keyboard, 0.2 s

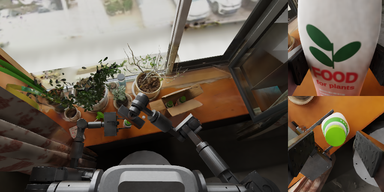R -89 1085 322, -16 98 14, 81 21 -55, 52. L -102 1202 338, 96 25 12, 9 15 -98, 57. Camera 1309, 1 91 42, 100 -1 0

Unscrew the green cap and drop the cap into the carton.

R> a1 f3 L> x40
